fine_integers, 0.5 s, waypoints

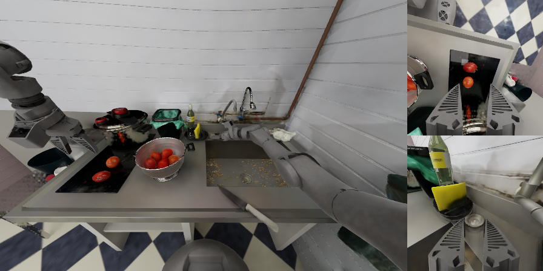R 820 -62 18, 61 63 -47, 72 -69 0, 58. L 420 537 192, 25 18 -95, -20 97 13, 84. Base. Camera 48 25 514, 84 -1 -54, 0 -100 1
81997,-6214,1810,-22059,-9367,-13234,5781,41961,53659,19199,-2561,28468,2302,8355,0,0,0

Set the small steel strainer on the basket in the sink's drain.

82402,-6205,2492,-22243,-9206,-13466,5168,41966,53654,19202,-2565,28467,2300,8458,0,0,-3
